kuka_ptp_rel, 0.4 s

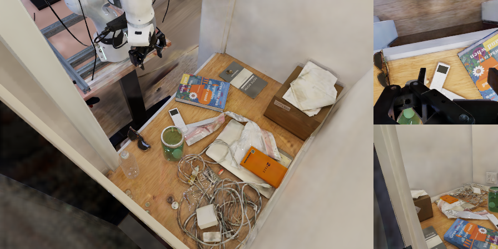R joints -1 -33 -3 -157 0 124 -3, 351 -16 269, 1 5 -100, 0 100 5, 81. Camera 917 -361 997, -34 32 -88, 67 74 2

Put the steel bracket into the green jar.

PTP_REL {A1 6.84, A2 13.20, A3 8.50, A4 3.44, A5 2.24, A6 10.64, A7 7.14}
GRIP(67.2)
